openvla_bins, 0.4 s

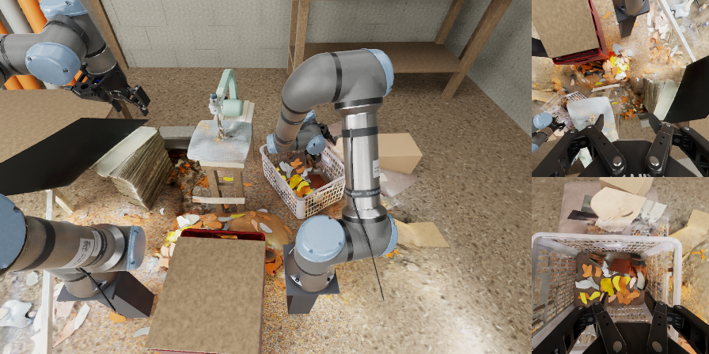R 226 -92 1300, 22 52 83, 51 66 -55, 72. L -410 -199 807, 4 50 86, -97 -18 15, 88. Camera 738, 0 -64 -77

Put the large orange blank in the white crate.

128 128 128 127 128 128 209 128 128 128 128 128 128 254
